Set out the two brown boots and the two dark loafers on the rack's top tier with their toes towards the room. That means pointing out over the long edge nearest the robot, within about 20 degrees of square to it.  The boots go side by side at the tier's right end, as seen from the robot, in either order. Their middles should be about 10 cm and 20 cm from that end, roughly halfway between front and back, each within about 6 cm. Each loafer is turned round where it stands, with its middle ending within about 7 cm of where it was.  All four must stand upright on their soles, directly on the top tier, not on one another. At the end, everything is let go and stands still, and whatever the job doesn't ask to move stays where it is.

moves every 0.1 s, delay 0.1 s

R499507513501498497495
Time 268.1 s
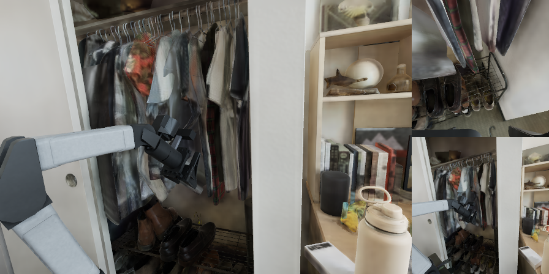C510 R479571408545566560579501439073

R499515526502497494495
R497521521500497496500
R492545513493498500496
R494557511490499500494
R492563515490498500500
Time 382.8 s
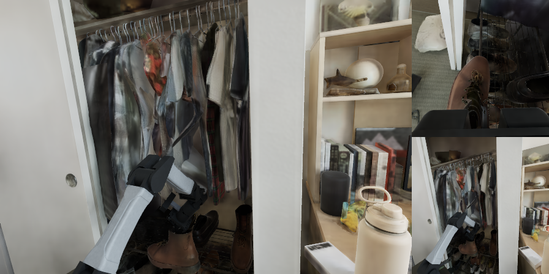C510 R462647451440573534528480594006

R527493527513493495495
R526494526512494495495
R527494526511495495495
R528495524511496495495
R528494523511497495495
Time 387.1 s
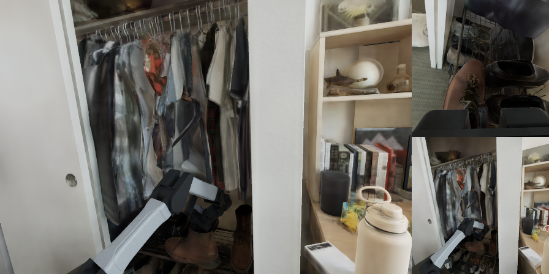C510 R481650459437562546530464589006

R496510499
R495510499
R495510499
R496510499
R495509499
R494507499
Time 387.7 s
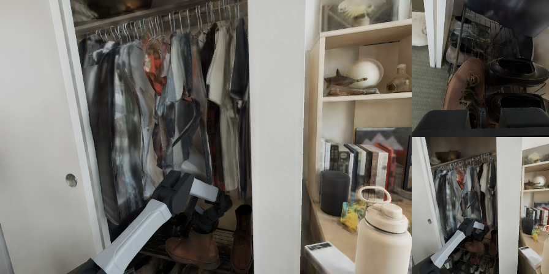C510 R482651459437562547530464588006

R494506498
R494506498
R494506498
R494506498
R494504499
R494503499
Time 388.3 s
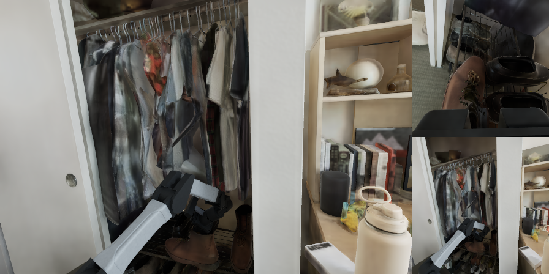C510 R482652459437563546529464589006

R495503499
R495503499
R495503499
R495503499
R495503499
R495503499
R495503499
R495503499
R495503499
R498502501500500500518
R502500504500501500518
R503494505500501499516
R515488501500503497500
R528475500502506495500
R533463502503507493500
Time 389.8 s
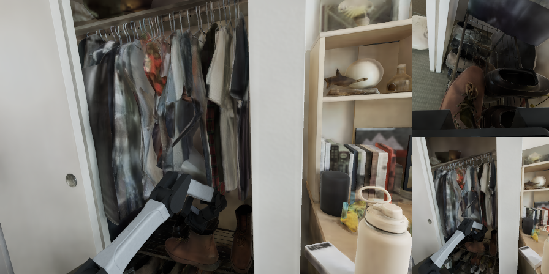C510 R475652462434560545526462589023

R536454499503507492500
R539445497504508492500
R540437493504508492500
R539435489503508492500
R537446487502508493505
R535457485501508494505
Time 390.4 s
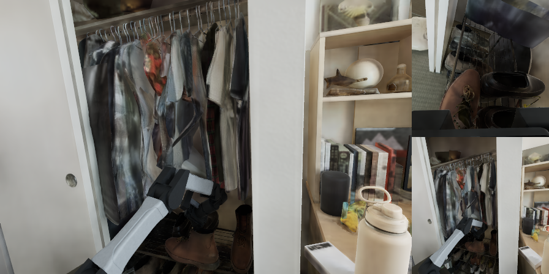C510 R477642462435560546526461588024

R531469481499507495500
R527479477497507496500
R527483478497507496500
R529480482498507495500
R530477486499506494500
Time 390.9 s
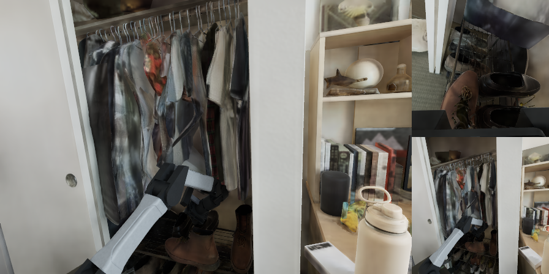C510 R477639460435560546528462588027

R530477487500506494500
R531476488500506494500
R531476489501506493500
R527478490501505493500
R517485494500503495500
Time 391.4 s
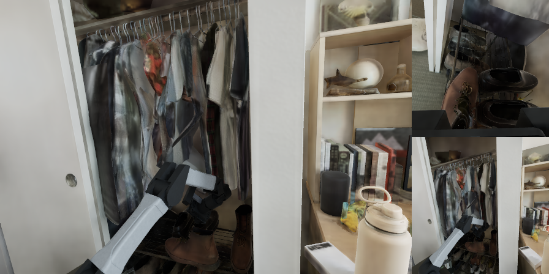C510 R483634457439562549531461587027

R506495498499501497500
R499504499
R498505499
R498504499
R498504499
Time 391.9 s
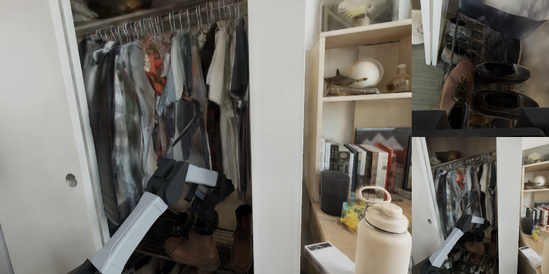C510 R486632457442564550530460586027

R498503500
R498503500
R498503500
R498503500
R498503500
R498503500
R505489502501506501500
R511475504503512502500
R511469499502516504500
R510461495502519506500
R508464492501520508500
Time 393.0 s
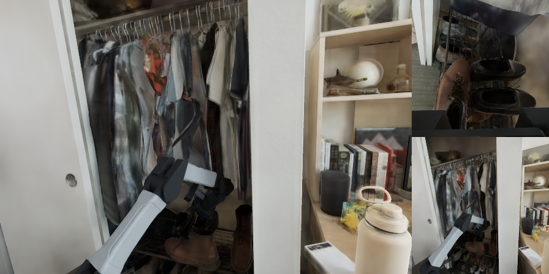C510 R488629458447563557539458582027

R507474487498521511500
R505484484496522513500
R504488484496522513500
R504486484496523513500
R505482485497523512500
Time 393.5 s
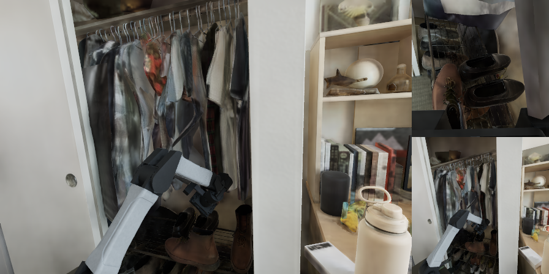C510 R489626454456559568561464570027

R507481485496525512500
R507482485496526512500
R506486485495528513500
R505489484495528514500
R504491484495529515500
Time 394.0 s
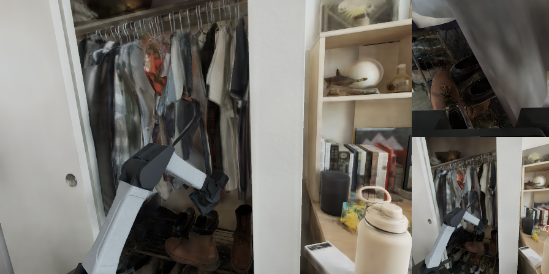C510 R490622451471556578582474550027

R503492486495529514500
R503491487496529514500
R502491489496530513500
R501491490497530513500
R499492492497529512500
